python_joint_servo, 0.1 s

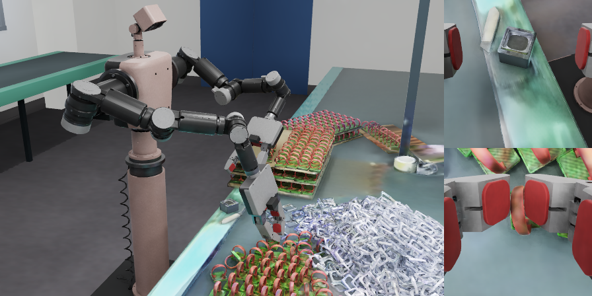R joints -24 102 -135 19 42 -61 -143, 629 -237 37, 27 22 -94, -22 -93 -28, 13. L joints -145 -98 114 -46 -65 92 79, 406 45 129, -22 -73 -64, -95 31 -3, 106. Camera 949 -1678 898, -32 88 -34, 94 34 0
right.servo_j([-0.424, 1.780, -2.362, 0.333, 0.734, -1.072, -2.496])
right.gripper.move(0.013)
left.servo_j([-2.530, -1.714, 1.983, -0.806, -1.128, 1.603, 1.372])
left.gripper.move(0.106)

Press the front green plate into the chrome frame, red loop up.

right.servo_j([-0.406, 1.783, -2.366, 0.330, 0.745, -1.088, -2.496])
right.gripper.move(0.012)
